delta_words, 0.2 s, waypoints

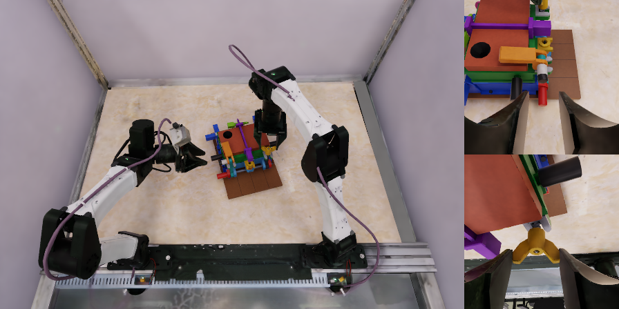R 96 798 489, 1 100 -7, 100 -2 -7, 49. L -115 766 428, 94 25 23, 25 -6 -97, 32. Camera 945, -3 87 49, 100 3 0

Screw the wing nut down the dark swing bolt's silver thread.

R right 1 down 2 away 3 tipaway 1 cw 17 tipright 1 close 42 L right 0 tipaway 0 open 1
